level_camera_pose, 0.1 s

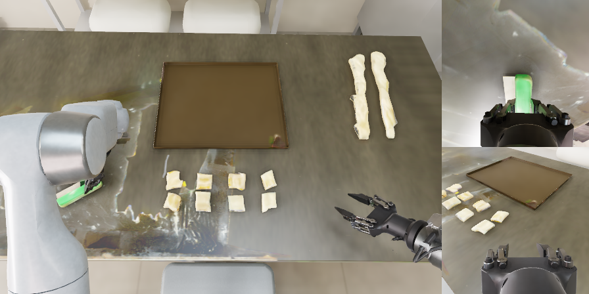R 342 726 217, -47 65 59, 76 -4 65, 56. L -407 819 288, -46 83 -32, 57 0 -82, 30. Camera 843, 1 88 47, 100 -1 0
R585681304453565559576496565056 L398705322454583468557500418030

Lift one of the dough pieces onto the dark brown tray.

R570685307450568554571497570043 L400700322452582470552499415000
